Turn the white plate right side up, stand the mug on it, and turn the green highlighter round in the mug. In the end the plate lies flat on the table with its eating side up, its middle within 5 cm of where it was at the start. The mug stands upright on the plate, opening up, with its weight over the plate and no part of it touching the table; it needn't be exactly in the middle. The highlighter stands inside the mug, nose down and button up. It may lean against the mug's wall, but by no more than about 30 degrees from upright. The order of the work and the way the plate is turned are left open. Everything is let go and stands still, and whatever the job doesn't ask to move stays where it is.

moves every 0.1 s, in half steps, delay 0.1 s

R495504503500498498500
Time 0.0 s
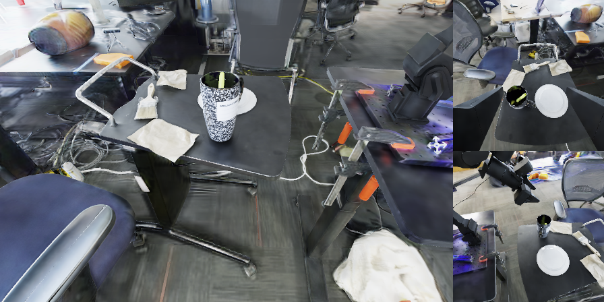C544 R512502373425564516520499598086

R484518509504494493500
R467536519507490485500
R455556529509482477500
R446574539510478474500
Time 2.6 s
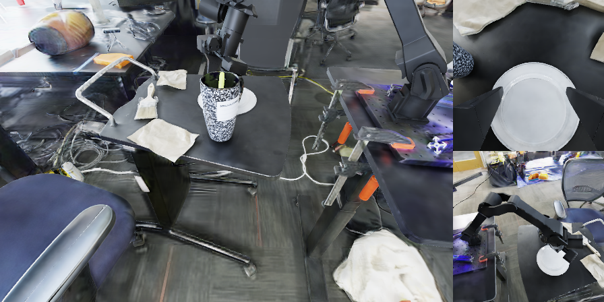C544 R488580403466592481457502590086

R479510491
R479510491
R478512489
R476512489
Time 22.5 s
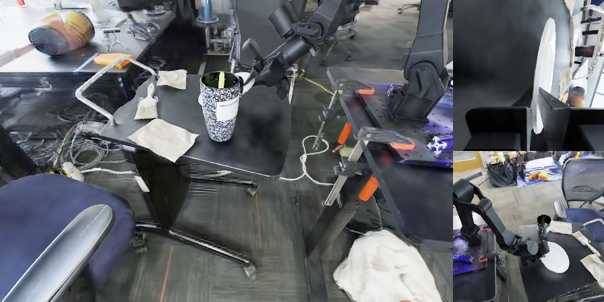C544 R512581406428569512432427512010

R489486502500500500515
R487478503500500500526
R489474502500500500516
R491472502500500500526
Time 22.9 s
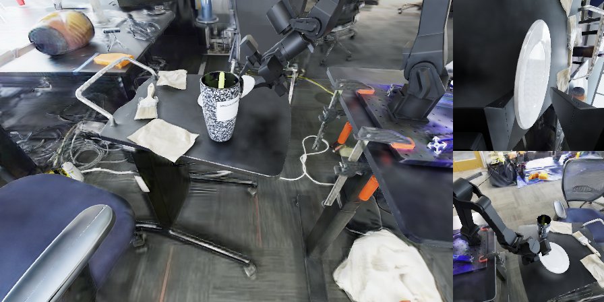C544 R510578406429569512432428513052

R491472502500500500516
R491474502500500500520
R491474502502500502510
R496474501502500502506
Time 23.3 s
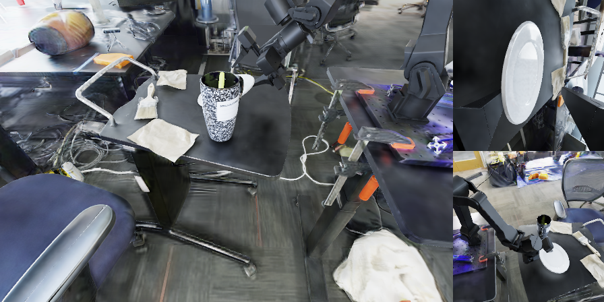C544 R509573407429569512432428512081

R500476500
R506484499
R508488500
R511506498
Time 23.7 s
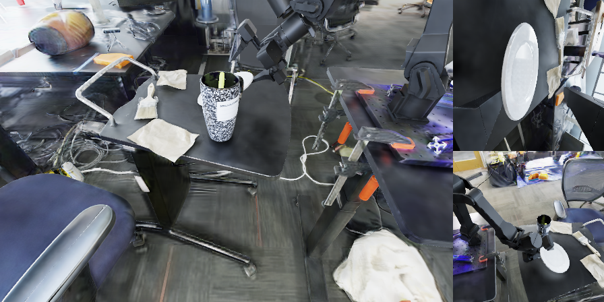C544 R509569407428569512433427512079

R511520498
R511528498
R511526498
R509526498
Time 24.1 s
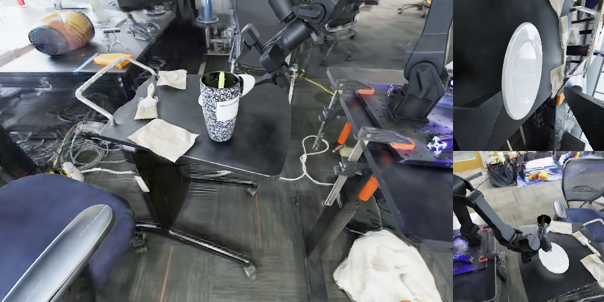C544 R511573406428569512433427513079

R507526497
R507526497
R508524500
R506524499
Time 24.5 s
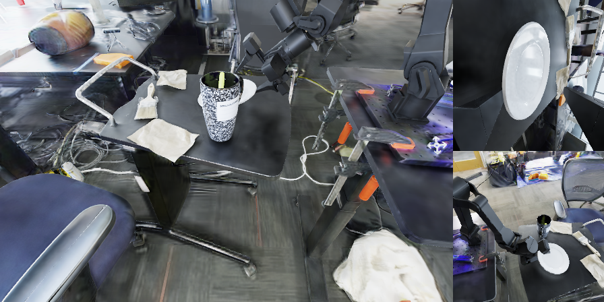C544 R513578406428569512433427513079

R504524499
R502524498
R504524499
R502516498
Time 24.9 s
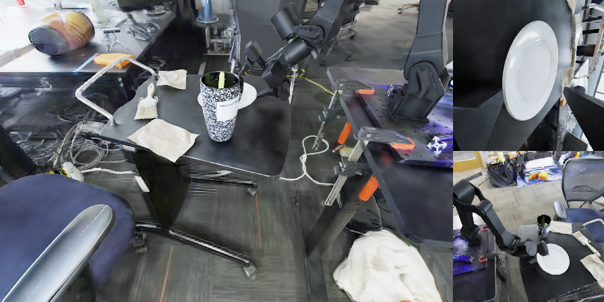C544 R514583406428569512433427513079

R509504498
R515500497
R511500496
R511500498
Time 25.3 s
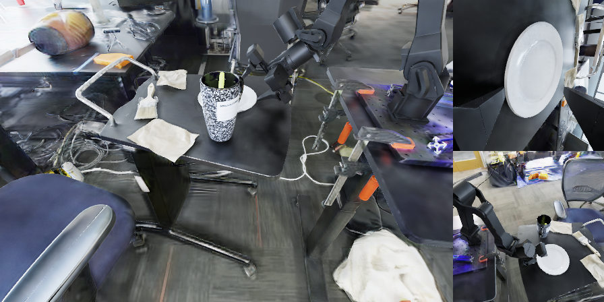C544 R516584406428569512433427513079

R513498499
R515498499
R513488499
R509476498
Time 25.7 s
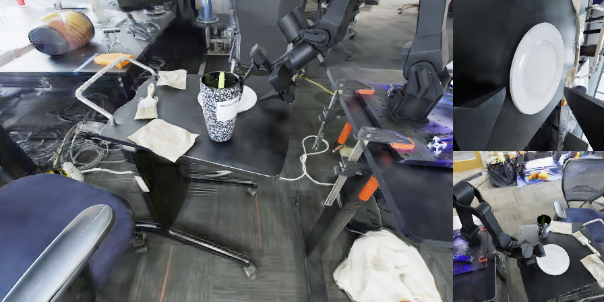C544 R518584405428569512433427513079

R509470498
R511472498
R506480499
R502492498
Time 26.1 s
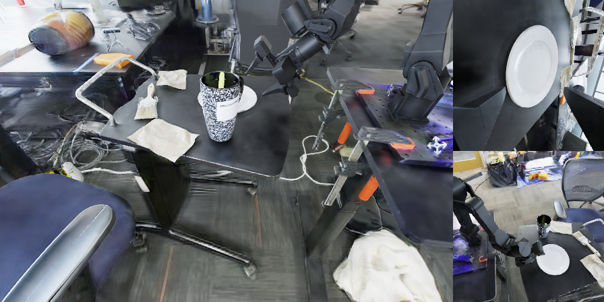C544 R520578405428568512433427513079

hold
hold
hold
R497494497
R483480486500496498500
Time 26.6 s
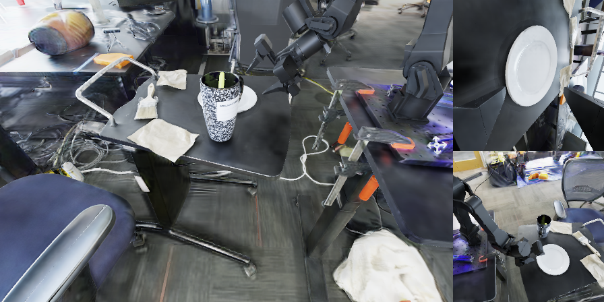C544 R520578405428568512433427513079

R465456472503494497500
R455432455507494495500
R452414440509494496500
R457400425509492496500
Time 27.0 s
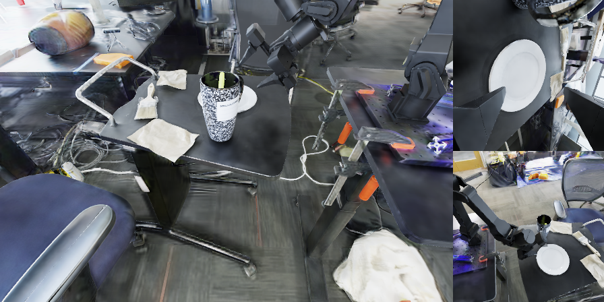C544 R513568398429570511430429507079

R468392415509492498500
R483390410508494500500
R499396414508494502500
R509410424507494504500
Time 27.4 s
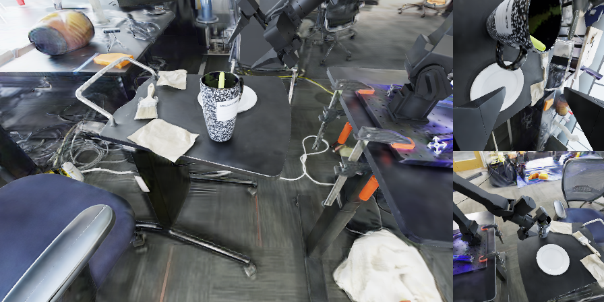C544 R507547381430570512429429499079

R514432444505496503500
R512458466
R505482487
R500496498
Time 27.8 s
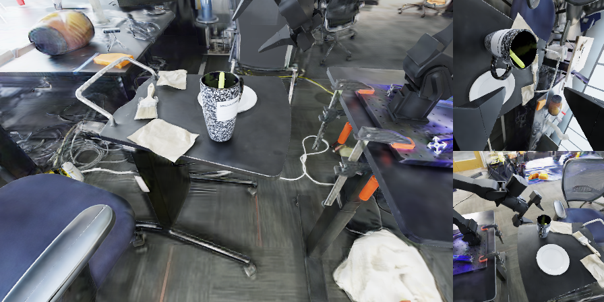C544 R509535371428569512431428494079

hold
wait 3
R498500502500500498500
R492506500500502492500
R484510499500506482500
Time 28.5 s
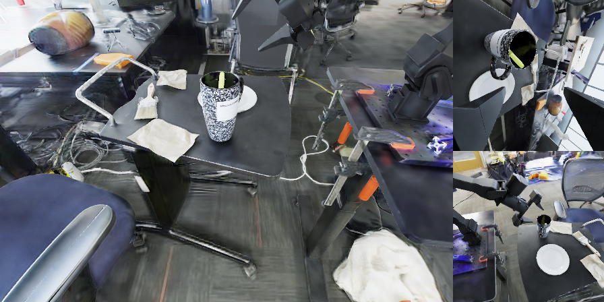C544 R509535371430570512429430495079

R478516499500510473500
R474520496501512467500
R470526495504512462500
R471528492507512459500
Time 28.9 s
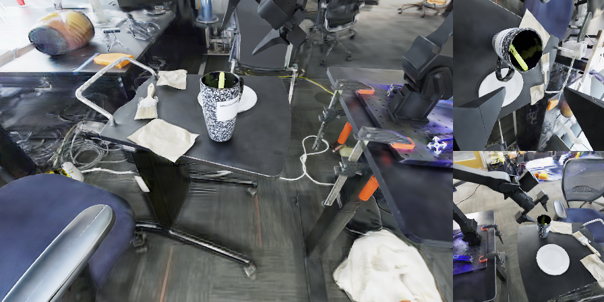C544 R504538371444581517417444499079

R474530490511512457500
R476530489513510458500
R480530487517508459500
R483528486518506463500
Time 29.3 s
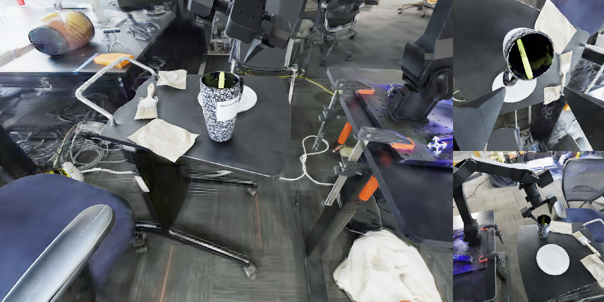C544 R498545368475593528404473503079

R486524489519506469500
R488518489516504475500
R493514492513502480500
R497508495509500488500
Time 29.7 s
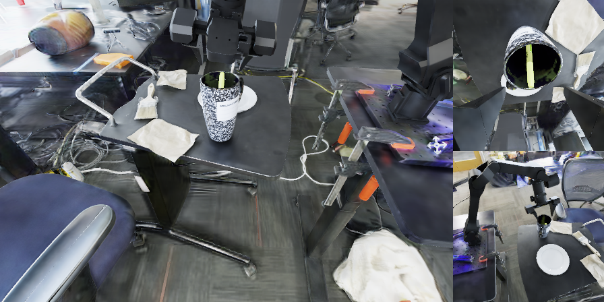C544 R496550366493592539400491503079

R498504498505500495500
hold
hold
hold
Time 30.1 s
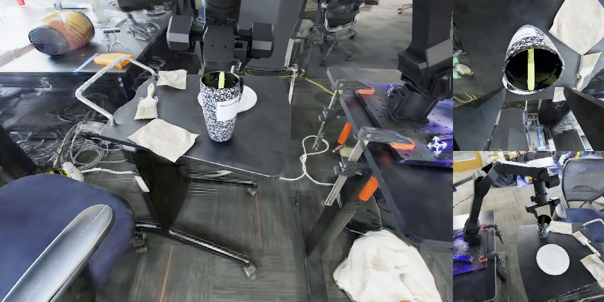C544 R496550366495591541400493502079

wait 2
R500510500498504498460
R500518502498508498460
R501524504499510496460
R500524502499510496478
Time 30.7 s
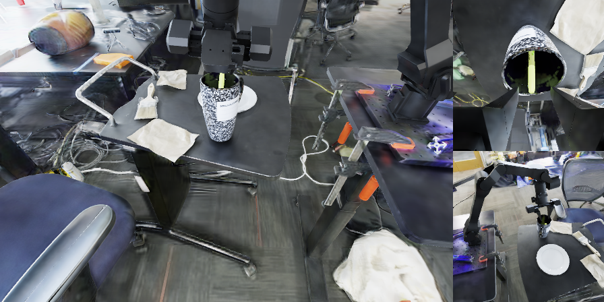C544 R496553366498591541400495507021

R500524502499510496500
R500522502499510496500
R500514500499506496500
R500512500498504498500
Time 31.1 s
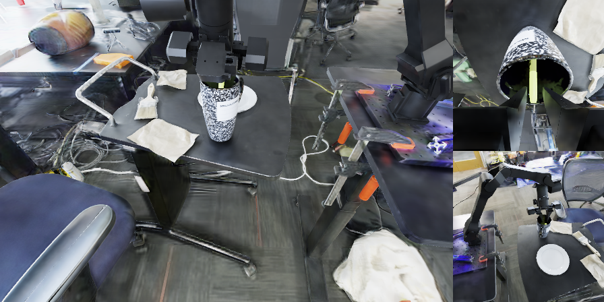C544 R496557366504591541401498513021

R502514502498504498500
R502514502
R501512504
R501512504
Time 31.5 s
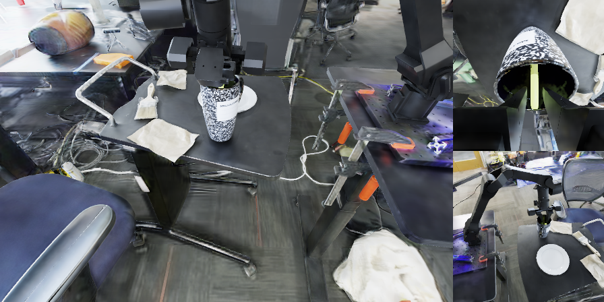C544 R496559367505591540401499515021

R502510502500502500500
R502510502
R502510502
R501510504
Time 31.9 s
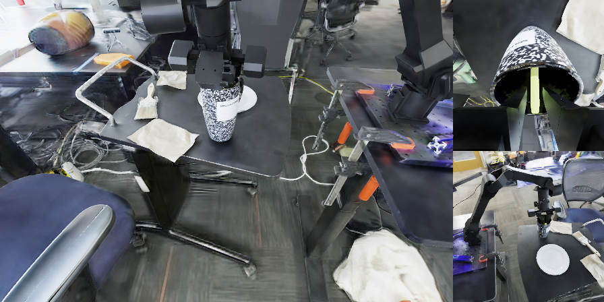C544 R496561367506591540401499516021

R501506504
R501508504
R500508502
R502510502
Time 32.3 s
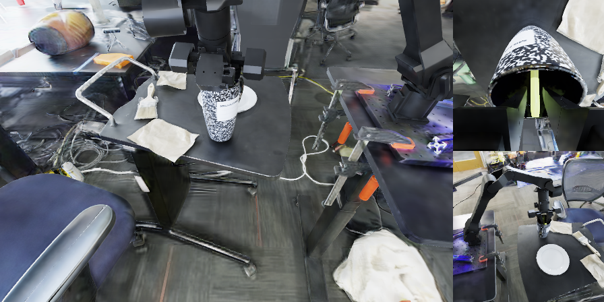C544 R496562368506591540401499516021

R503508503
R502506502
hold
R500500500500500500478
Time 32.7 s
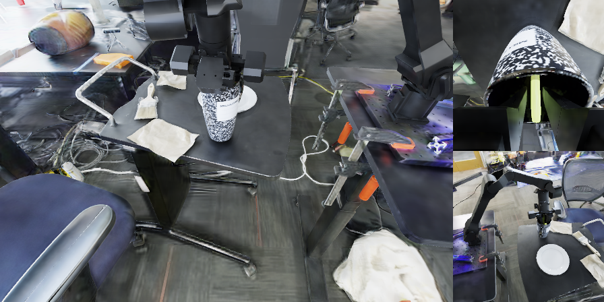C544 R496564368506591540401499516021

R500500500500500500478
R500500500500500500490
R500500500500500500491
R500500500500500500491
hold
R501492496
R500486492
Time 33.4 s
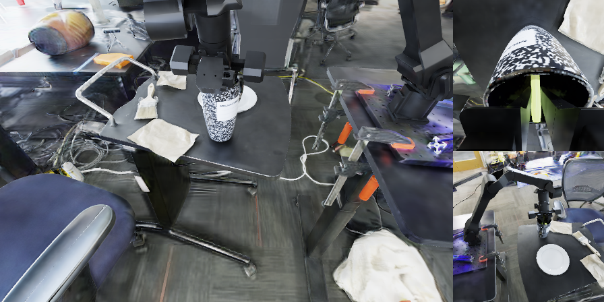C544 R496563368506591540401499516009

R499490496
R500496498
hold
hold
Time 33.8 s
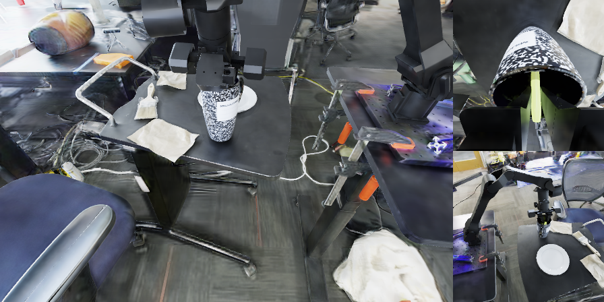C544 R496562368506591540401499516009

hold
R502494498500502502491
R506476499501512506491
R514452503501524515491
R521432505501534523491
R529420506500540529491
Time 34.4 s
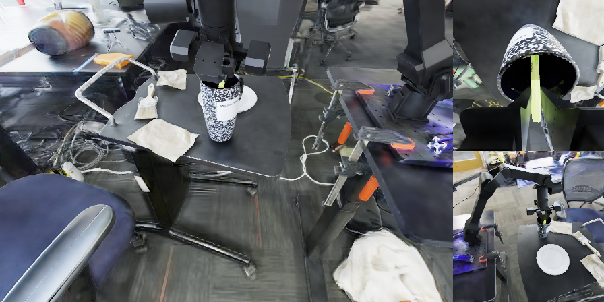C544 R498553368503592540405490529009

R538414506497544532491
R542410505497546534491
R548416504497548532491
R546426504495544530491
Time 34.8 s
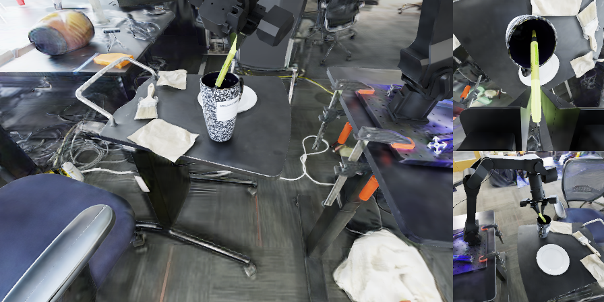C544 R506536369494592539423471557009

R544440504496538526491
R534454503498528520491
R522472501497518512491
R510490502499506504491
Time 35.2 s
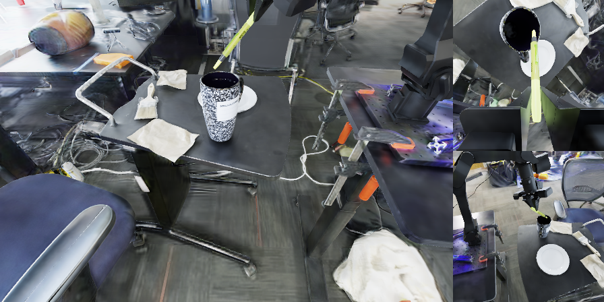C544 R513526370489591539442462572009

hold
hold
hold
hold
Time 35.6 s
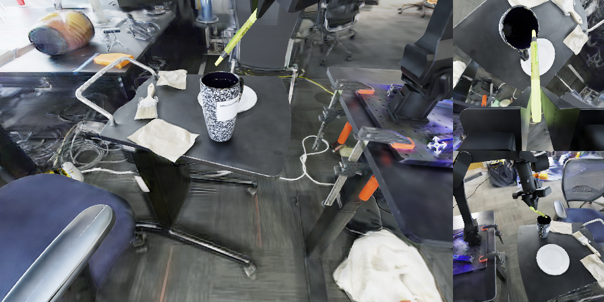C544 R513525370490591539442462572009

R501504506500506502491
R505518524496524509491
R514534548492544519491
R524550567490560526491
R533558575492570529491
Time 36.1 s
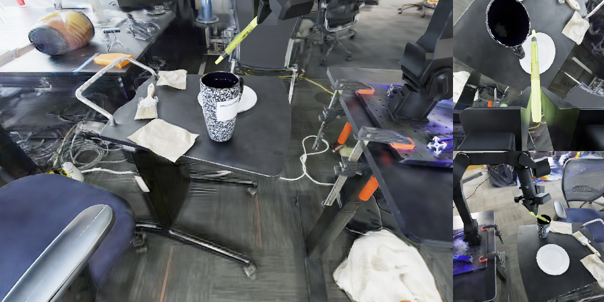C544 R516531378490592538467460586009

R541560573492572529491
R543556565492566529491
R538548549493554523491
R526530530497534516491
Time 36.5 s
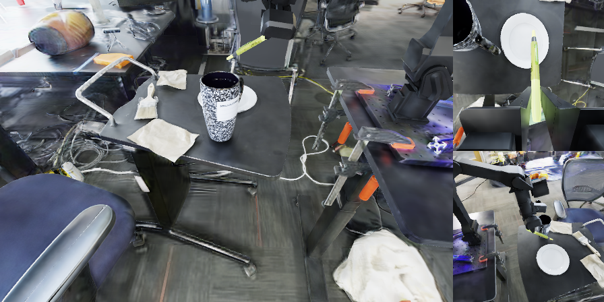C544 R525543391490592539516463592009

R512512511498514508491
hold
hold
hold
